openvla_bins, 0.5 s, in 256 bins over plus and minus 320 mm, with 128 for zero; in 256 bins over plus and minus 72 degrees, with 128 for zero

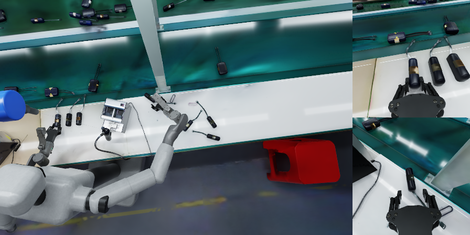R -132 -102 1372, -54 -42 73, 69 -72 10, 57. L -788 50 1390, 0 -79 62, 100 1 0, 27. Camera 1412, 0 -15 -99

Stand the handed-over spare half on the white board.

118 123 148 127 127 127 190 128 129 132 128 128 129 150
